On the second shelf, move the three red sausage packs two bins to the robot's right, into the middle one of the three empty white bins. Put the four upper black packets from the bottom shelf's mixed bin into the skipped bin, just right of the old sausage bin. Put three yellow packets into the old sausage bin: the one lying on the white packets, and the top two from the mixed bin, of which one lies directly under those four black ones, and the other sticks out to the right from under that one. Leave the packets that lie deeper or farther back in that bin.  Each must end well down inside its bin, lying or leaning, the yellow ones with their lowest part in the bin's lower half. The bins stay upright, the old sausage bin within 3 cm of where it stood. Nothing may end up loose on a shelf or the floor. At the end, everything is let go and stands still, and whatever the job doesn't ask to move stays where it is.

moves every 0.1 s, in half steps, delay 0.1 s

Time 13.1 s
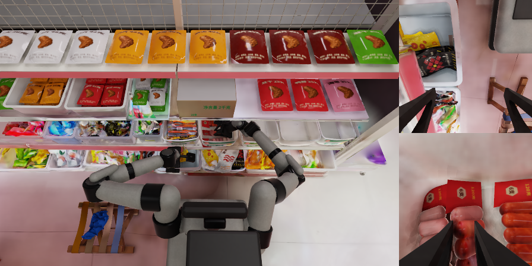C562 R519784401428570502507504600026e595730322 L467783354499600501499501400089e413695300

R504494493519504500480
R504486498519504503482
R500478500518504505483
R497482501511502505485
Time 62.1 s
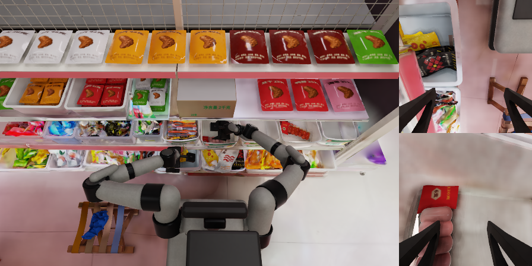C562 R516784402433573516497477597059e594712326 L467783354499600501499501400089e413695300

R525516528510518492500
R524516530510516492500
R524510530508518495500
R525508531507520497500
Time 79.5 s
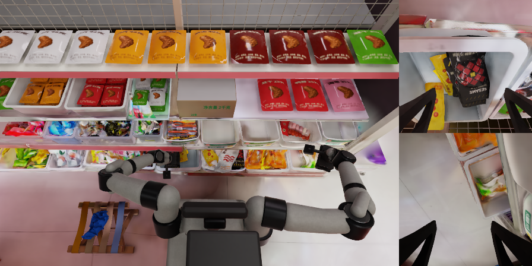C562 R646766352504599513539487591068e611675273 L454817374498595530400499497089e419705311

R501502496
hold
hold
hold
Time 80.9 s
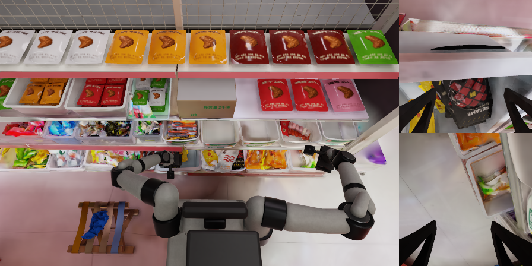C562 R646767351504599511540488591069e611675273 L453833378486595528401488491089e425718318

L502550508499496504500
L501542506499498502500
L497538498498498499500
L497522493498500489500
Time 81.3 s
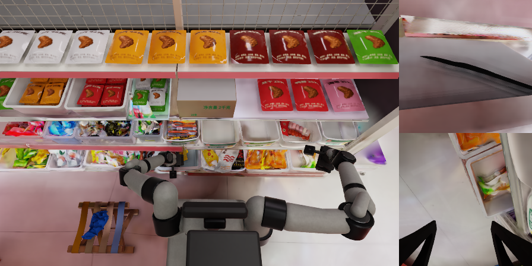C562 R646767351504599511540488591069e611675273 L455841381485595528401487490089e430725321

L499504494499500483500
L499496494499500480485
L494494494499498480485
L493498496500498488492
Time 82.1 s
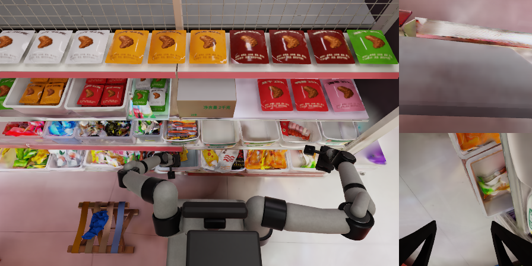C562 R646766351504599511540488591069e611675273 L455842380500596528400502491066e428726319

L495502497500498500460
L497500498500498500460
L495502497499500502460
L498490499
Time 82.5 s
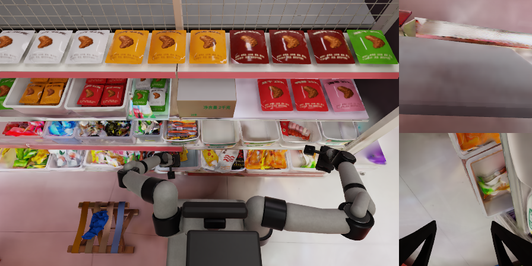C562 R646766351504599511540488591069e611675273 L455842380500596528400502491065e428725319

L502478501
L501466503
L505458508
L506468509
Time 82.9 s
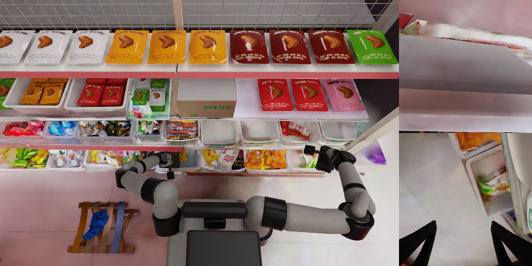C562 R646766351504599511540488591069e611675273 L454839379499596527401502490065e427724318

L505484508
L504496501
L506496502
L506496502
L506496502
L505496503
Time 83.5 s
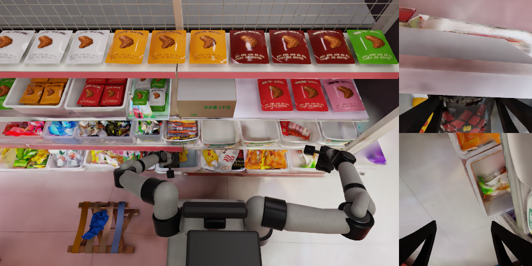C562 R646766351504599511540488591069e611675273 L454836380499596527401502490065e426721318

L505496503
hold
hold
hold
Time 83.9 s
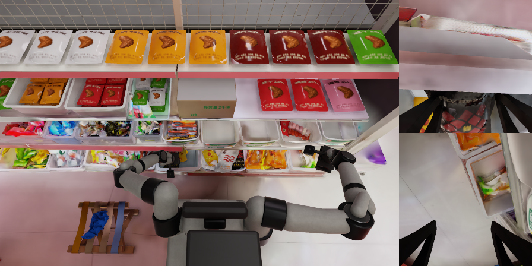C562 R646766351504599511540488591069e611675273 L455836380499596527401502490065e426721318

hold
L501508506503496502490
L501516510506490506490
L502524511505490503490
L502528504504492501490
L496524507504492498490
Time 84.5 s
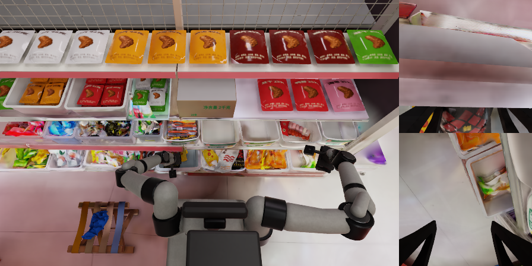C562 R646766351504599511540488591069e611675273 L456838381496596529401500487065e427723319

L493520510504494498490
L492510512504496498514
L493504510503498499509
L492500509503498499508
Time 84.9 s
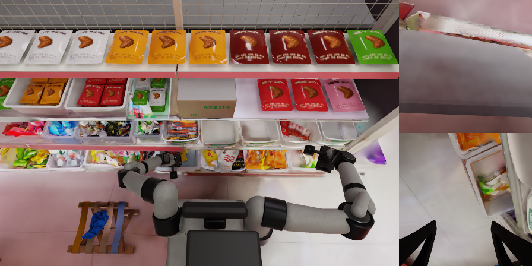C562 R646766351504599511540488591069e611675273 L456841381496595529401501484069e428726319

L494500506
L495502504
L495502504
L493504503506498499500
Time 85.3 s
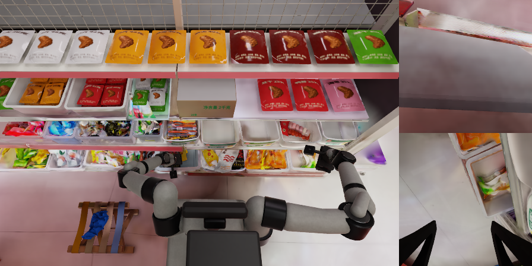C562 R646766351504599511540488591069e611675273 L456841382496595530401501484073e428726319

L496508502511498498500
L498510499511500498500
L498510496509500497500
L502506494
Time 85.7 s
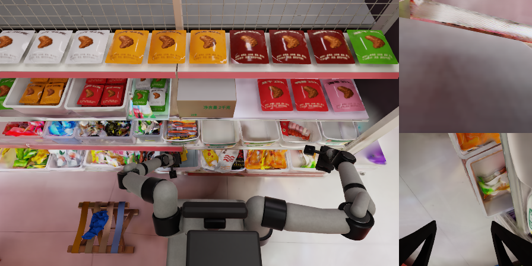C562 R646766351504599511540488591069e611675273 L455842383497593537402504483073e428727318

L501504491
L503502492500502500460
L502502494500502500460
L502502494499502502460
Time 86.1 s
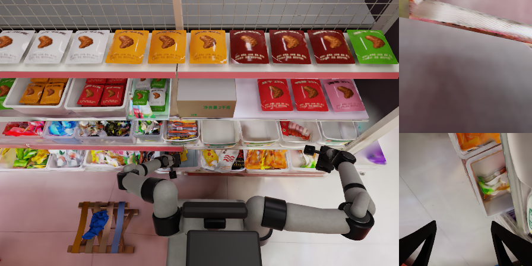C562 R646766351504599511540488591069e611675273 L454842383498592538402505483068e427728317

L502502494500500500460
L503502495500500500460
L504490498
L504478501
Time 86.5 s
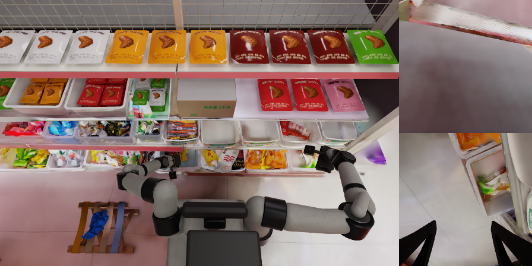C562 R646766351504599511540488591069e611675273 L455843382498592538402505483067e427727317

L503462502
L497450508
L495462511
L493482510
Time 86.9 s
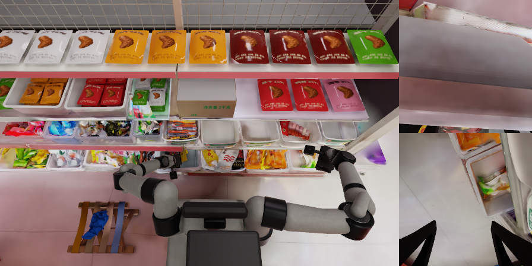C562 R646766351504599511540488591069e611675273 L457837381499593538401506484067e425724316

L495496504
L498496503
L498496503
L498496503
L499496504
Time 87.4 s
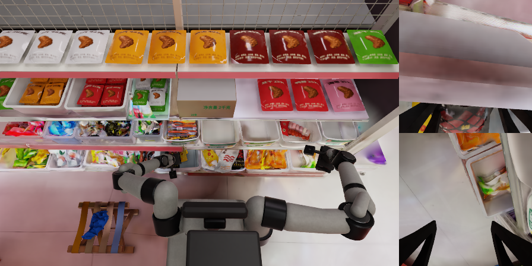C562 R646766351504599511540488591069e611675273 L456836382498592538402505483067e425723316

L499498504
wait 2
L496496507511506505490
L491490513524512511490
L496478509528516511490
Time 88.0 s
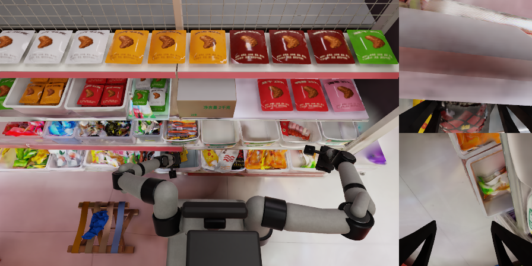C562 R646766351504599511540488591069e611675273 L455835383497591542401503486067e424722316

L503470502526516507490
L504464498518512502490
L501460496510508499490
L498460492503506499490
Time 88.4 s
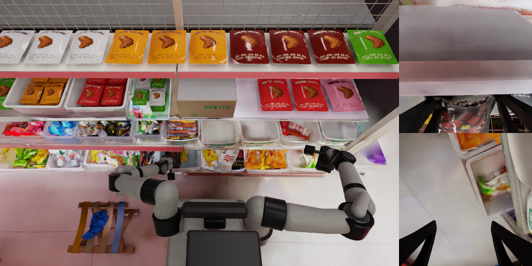C562 R646766351504599511540488591069e611675273 L456830382498584554400500496067e422719313

L500460488499506497490
L501466479495504497490
L501470472489504498490
L500478464484502499490
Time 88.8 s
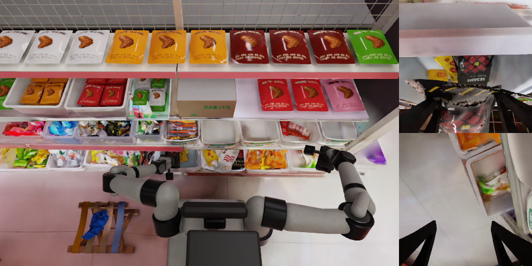C562 R646766351504599511540488591069e611675273 L456823379500585553400501499067e419713311

L498480463484502499490
L498490458483502501490
L498498451479502503490
L506502447478504505490
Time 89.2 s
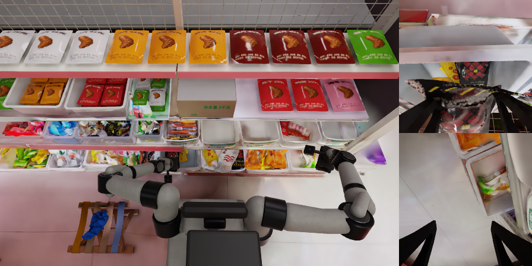C562 R646766351504599511540488591069e611675273 L456821371501591542400501500067e418707309

L510500447478508505490
L519496445479512503490
L525492443482514502490
L537484443484518502490
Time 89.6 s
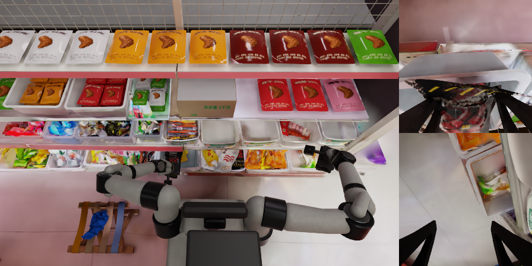C562 R646766351504599511540488591069e611675273 L459821359500596527400499506067e418704308

L540480442484522502490
L545474448487524501490
L549472453490526501490
L538480467493520500490
